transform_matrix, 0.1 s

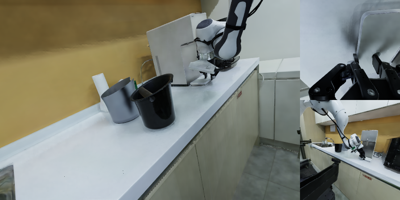R 603 -390 413, 25 -50 -83, 96 2 28, 32. Camera 190 458 656, 72 -61 -31, -69 -68 -25
matrix: 0.127 0.960 0.250 0.603 0.866 0.016 -0.501 -0.390 -0.484 0.280 -0.829 0.413; gripper: 0.032

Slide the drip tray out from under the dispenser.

matrix: 0.128 0.962 0.243 0.543 0.869 0.009 -0.494 -0.426 -0.478 0.274 -0.835 0.443; gripper: 0.000
